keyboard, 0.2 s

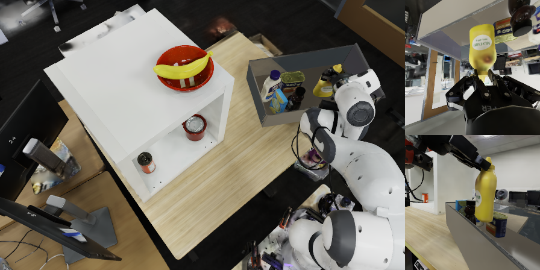R 505 831 690, 21 49 85, -97 0 23, 37. Camera 1078, 1 89 45, 100 -1 0

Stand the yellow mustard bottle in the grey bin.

> a3 f33 s3 e2 x37
